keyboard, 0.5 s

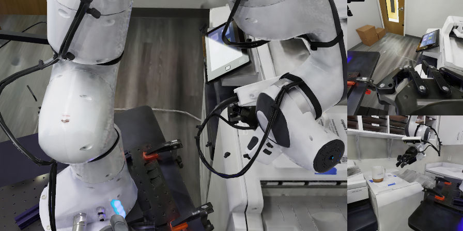R 167 675 654, -31 45 83, 93 -1 36, 31. Camera 839, 0 74 67, 100 0 0

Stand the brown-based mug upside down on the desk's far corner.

> d100 f18 s44 i4 e38 x1
